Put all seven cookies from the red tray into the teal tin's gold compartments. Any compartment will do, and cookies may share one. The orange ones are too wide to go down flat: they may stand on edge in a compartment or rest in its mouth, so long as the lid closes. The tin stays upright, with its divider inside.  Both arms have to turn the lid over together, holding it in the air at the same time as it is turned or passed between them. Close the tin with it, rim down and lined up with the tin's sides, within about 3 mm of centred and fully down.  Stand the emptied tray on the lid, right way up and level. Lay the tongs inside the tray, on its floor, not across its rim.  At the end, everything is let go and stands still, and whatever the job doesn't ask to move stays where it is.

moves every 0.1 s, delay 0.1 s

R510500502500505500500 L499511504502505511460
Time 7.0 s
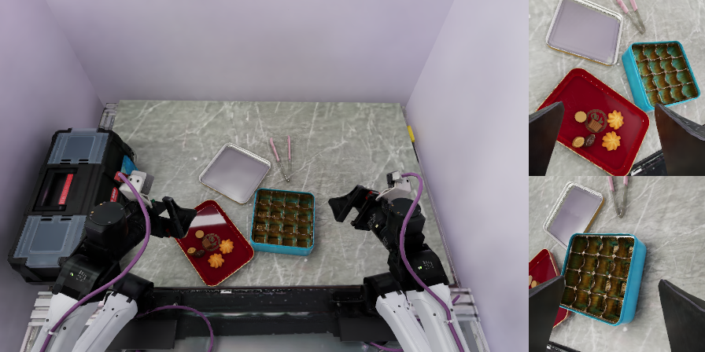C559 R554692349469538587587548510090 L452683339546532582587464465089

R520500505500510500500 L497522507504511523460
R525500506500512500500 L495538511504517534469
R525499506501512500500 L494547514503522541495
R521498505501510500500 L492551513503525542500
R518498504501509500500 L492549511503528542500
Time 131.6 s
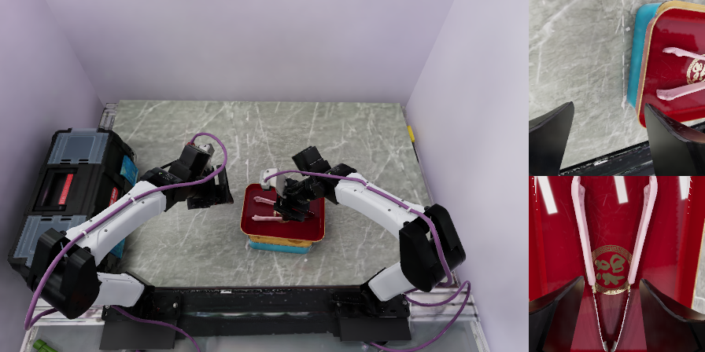C559 R516717355439579509509495599054 L472712357535582545592461499070

R524469496508507504516
R534489496501510500512
R540498496498513498500
R539497496498512498500
R535493496500511498500
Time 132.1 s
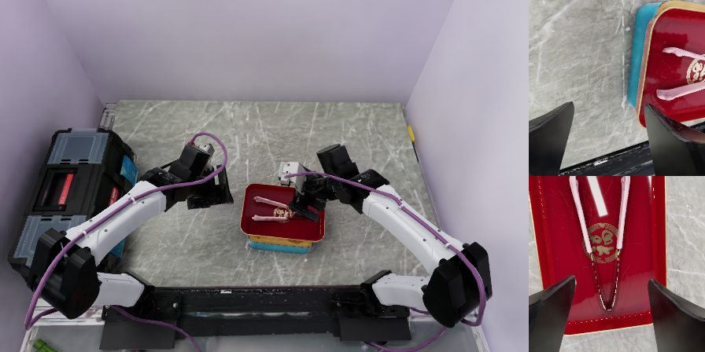C559 R525706354436573523520487597070 L472712357535582545592461499070

R535491495500511499500
R539492495500512499500
R539494494499511499500
R534494493500509499500
R536493492499509499500
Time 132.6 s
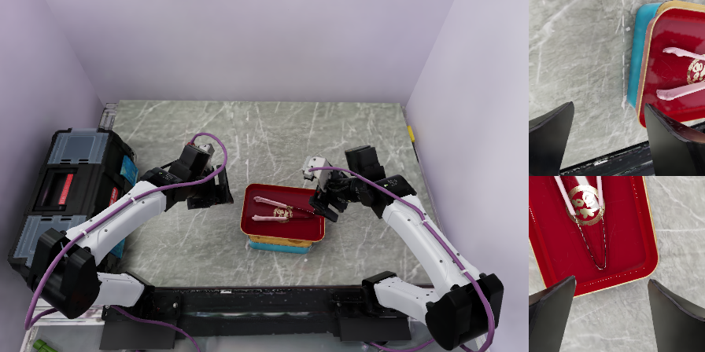C559 R539702354441573534536487592070 L472712357535583545592462499070

R541491492500511499500
R539490495501510500500
R530488498503508501500
R514490498503502501500
R503491499503498501500
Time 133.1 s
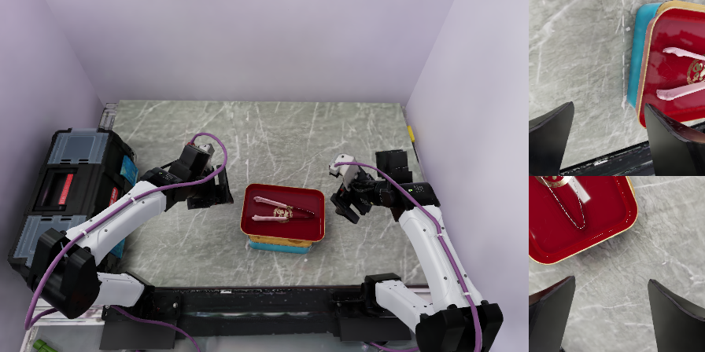C559 R555700353449575543552487584070 L472712357535583545592462499070

R498491500503496501500
R497490501503496502500
R497490501504497502500
R497490502504497502500
R497491502504498501500
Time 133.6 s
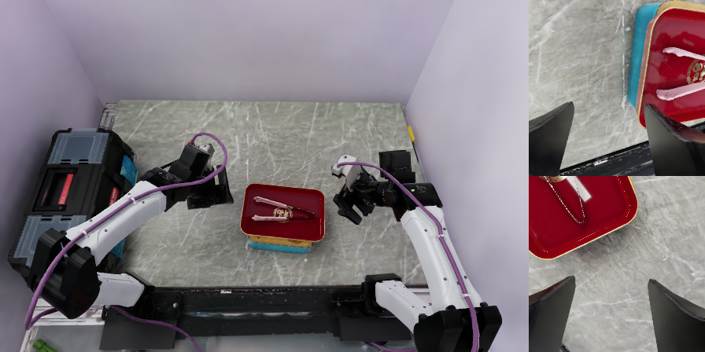C559 R555700353449575542552487585070 L472712357535583545592462499070

R498493502503498501500
R499495501
R500498501
hold
hold
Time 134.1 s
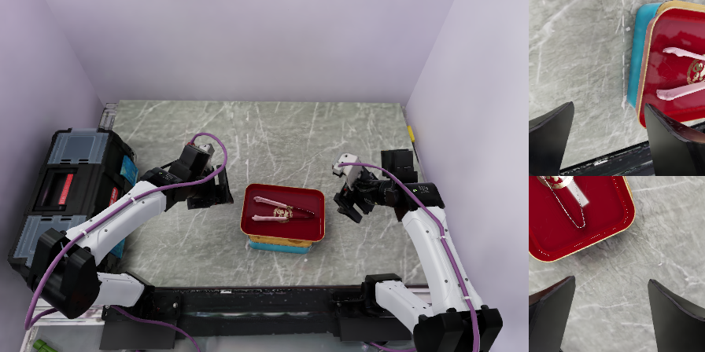C559 R555698353447573543550485585070 L472712357535583545592462499070

hold
hold
hold
hold
hold
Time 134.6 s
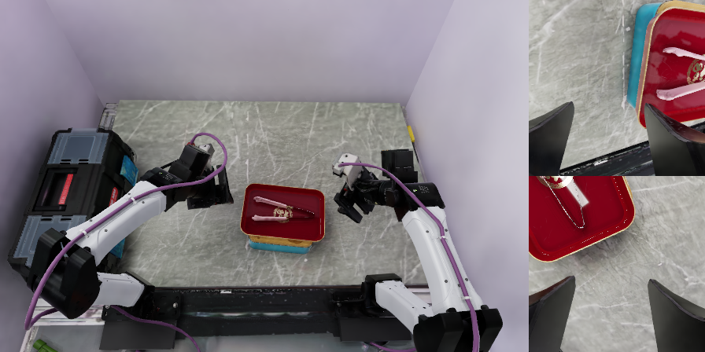C559 R555698353447573544550485585070 L472712357535583545592462499070

hold
hold
hold
hold
hold
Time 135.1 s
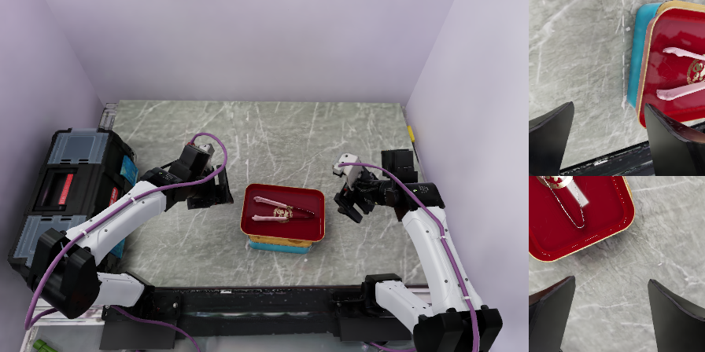C559 R555698353447573544550485585070 L472712357535583545592462499070

hold
hold
hold
hold
hold
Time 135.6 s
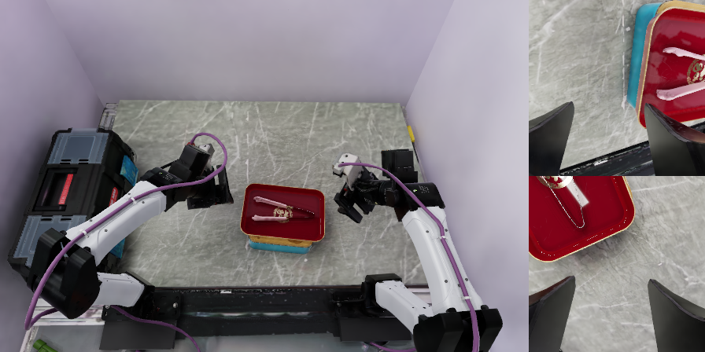C559 R555698353447573544550485585070 L472712357535583545592462499070

done
